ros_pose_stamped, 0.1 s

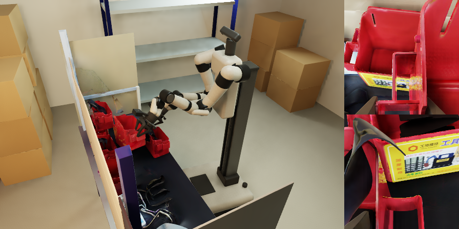R 513 -55 147, 79 13 -60, 16 -99 0, 63. L 647 224 299, 74 18 -64, 23 -97 -1, 31. Base. Camera 790 1262 1124, -25 -79 -56, -95 31 0
right_pose: {position: {x: 0.5133, y: -0.0555, z: 0.1467}, orientation: {x: -0.893, y: -0.070, z: -0.444, w: 0.036}}
right_gripper: {position: 0.0629}
left_pose: {position: {x: 0.6465, y: 0.2244, z: 0.2993}, orientation: {x: -0.900, y: -0.105, z: -0.420, w: 0.053}}
left_gripper: {position: 0.0312}
base: {forward: 0.0000, left: 0.0000, turn_left: 0.000}

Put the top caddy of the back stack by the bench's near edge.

right_pose: {position: {x: 0.5265, y: -0.0738, z: 0.1842}, orientation: {x: -0.884, y: -0.071, z: -0.461, w: 0.040}}
right_gripper: {position: 0.0639}
left_pose: {position: {x: 0.6465, y: 0.2244, z: 0.2992}, orientation: {x: -0.900, y: -0.105, z: -0.419, w: 0.053}}
left_gripper: {position: 0.0000}
base: {forward: -0.0001, left: -0.0002, turn_left: 0.000}
